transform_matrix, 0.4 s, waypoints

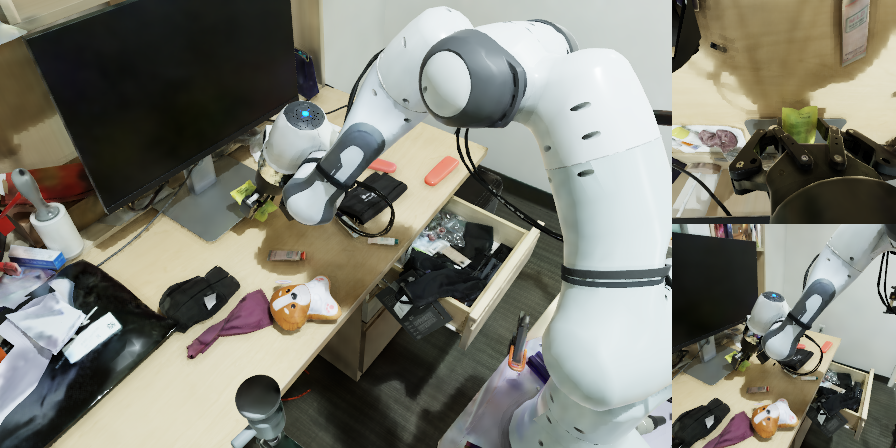R 732 -20 48, 44 5 -90, -11 99 0, 63. Camera 44 445 830, 48 -50 -72, -72 -69 0
matrix: -0.891 -0.114 0.439 0.732 -0.102 0.993 0.052 -0.020 -0.442 0.001 -0.897 0.048; gripper: 0.063

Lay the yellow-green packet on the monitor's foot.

matrix: -0.885 -0.130 0.447 0.737 -0.117 0.992 0.057 -0.022 -0.450 -0.002 -0.893 0.060; gripper: 0.023
